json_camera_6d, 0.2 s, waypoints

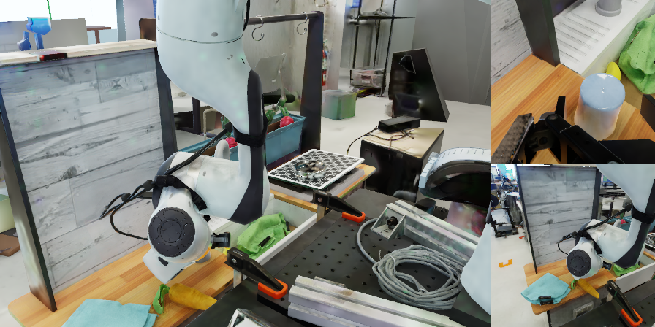R -100 177 912, 1 23 97, 100 0 -2, 74. Camera 554, 0 -92 -38
{"arm": {"position": [-0.100, 0.177, 0.912], "rotation": [0.003, -0.972, 0.233, 1.000, -0.001, -0.015], "gripper": 0.074}}

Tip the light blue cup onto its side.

{"arm": {"position": [-0.105, 0.189, 0.922], "rotation": [0.005, -0.967, 0.255, 1.000, 0.004, -0.005], "gripper": 0.034}}
